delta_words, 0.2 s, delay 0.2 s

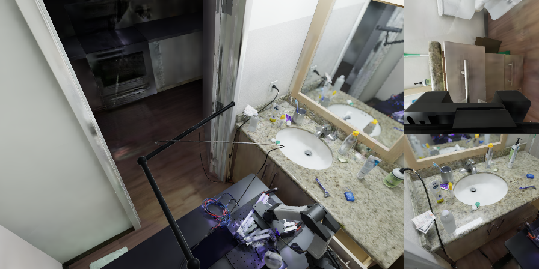R 684 1276 358, 86 47 20, -43 88 -23, 30. Camera 1185, 0 72 70, 100 0 0

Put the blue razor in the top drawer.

R left 9 up 8 away 1 ccw 1 tipright 1 close 1
